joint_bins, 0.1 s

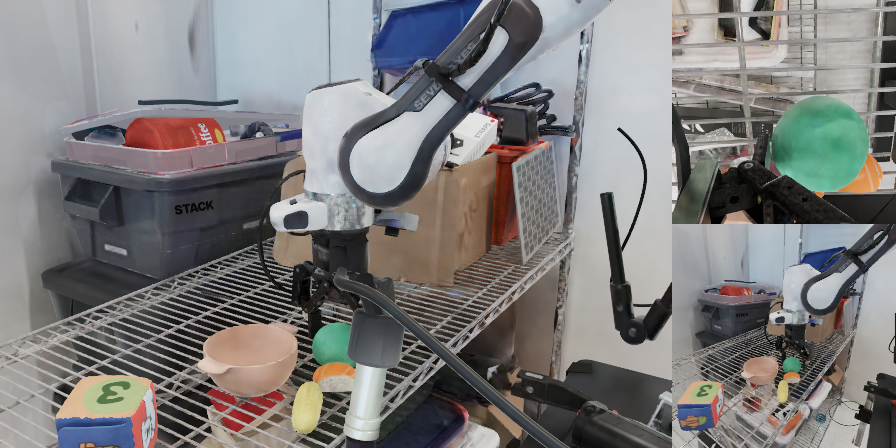R joints -45 55 35 -100 -46 138 -75, 618 -134 34, -4 1 -100, -100 0 4, 88. Camera 148 540 447, 56 -78 -28, -81 -58 0

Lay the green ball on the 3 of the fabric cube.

128 128 128 128 128 128 128 139
